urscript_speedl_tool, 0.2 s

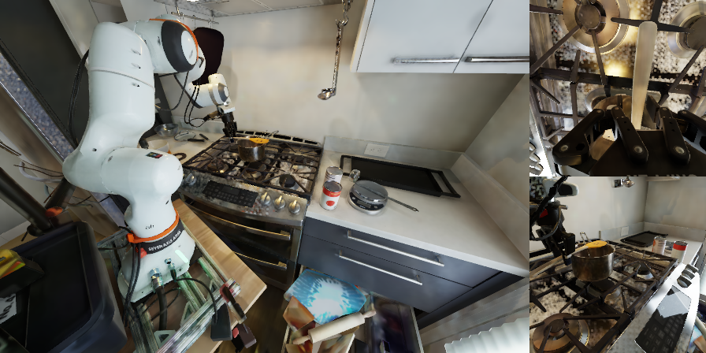R -201 425 973, 15 99 -6, 28 1 96, 41. Camera 570, -1 59 81, 100 2 0

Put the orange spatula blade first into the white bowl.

speedl(in_tool([0.000, 0.001, -0.002, -0.02, 0.02, 0.01]), a=5)
rq_move(253)
